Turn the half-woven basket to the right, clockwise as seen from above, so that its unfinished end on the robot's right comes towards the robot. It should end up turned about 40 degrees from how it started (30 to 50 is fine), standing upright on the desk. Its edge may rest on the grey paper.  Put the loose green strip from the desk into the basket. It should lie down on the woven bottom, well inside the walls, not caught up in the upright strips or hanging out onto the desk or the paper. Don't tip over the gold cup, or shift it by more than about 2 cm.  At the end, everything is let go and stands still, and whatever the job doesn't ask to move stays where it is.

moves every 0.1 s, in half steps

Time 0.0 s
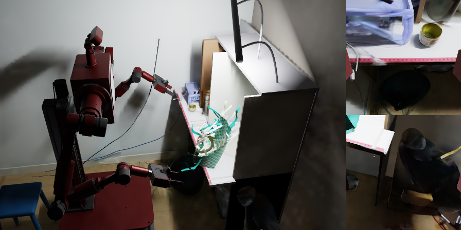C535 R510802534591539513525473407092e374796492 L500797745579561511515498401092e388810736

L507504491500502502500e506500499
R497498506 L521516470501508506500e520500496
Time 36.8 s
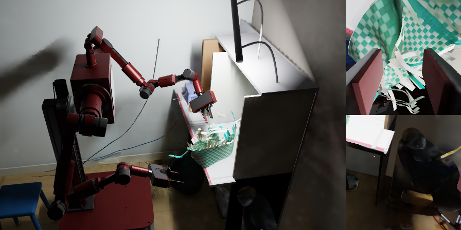C535 R510802534591539513525473407092e374796492 L554785640527555421574436481035e463770717

hold
hold
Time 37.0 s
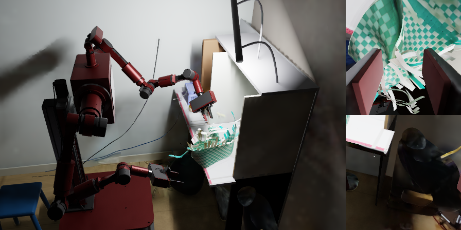C535 R510802534591539513525473407092e374796492 L554785640527555421574436481035e463770717

hold
hold
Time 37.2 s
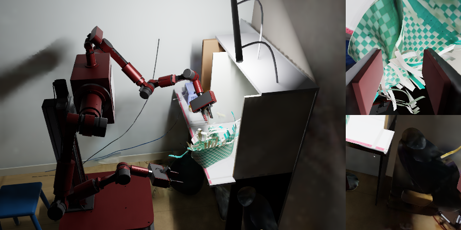C535 R510802534591539513525473407092e374796492 L554785640527555421574436481035e463770717

hold
hold
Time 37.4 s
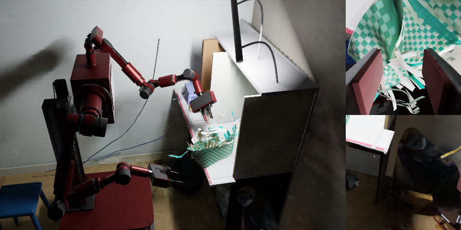C535 R510802534591539513525473407092e374796492 L554785640527555421574436481035e463770717

hold
hold
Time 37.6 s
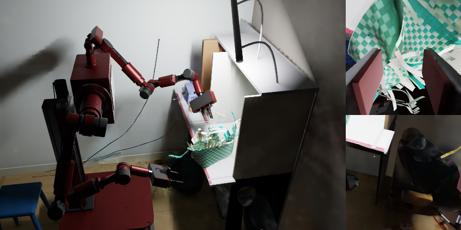C535 R510802534591539513525473407092e374796492 L554785640527555421574436481035e463770717

done
